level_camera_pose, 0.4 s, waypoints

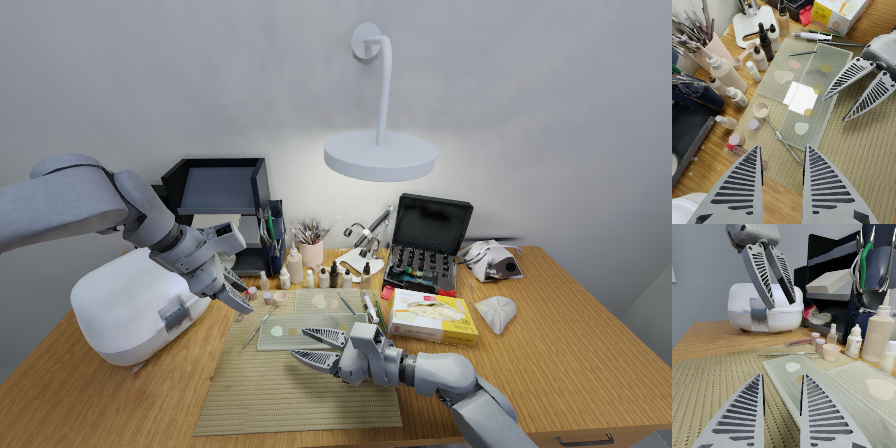R -75 598 380, -90 24 37, 39 0 92, 50. L -210 502 432, 30 92 26, 46 10 -88, 57. Base. Camera 637, 1 56 83, 100 -1 0
R481649345410524537539500592050 L447625358530592526546510412057 B500500500

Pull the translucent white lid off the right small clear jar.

R481649345410524537538500592049 L450626367518598509518506402044
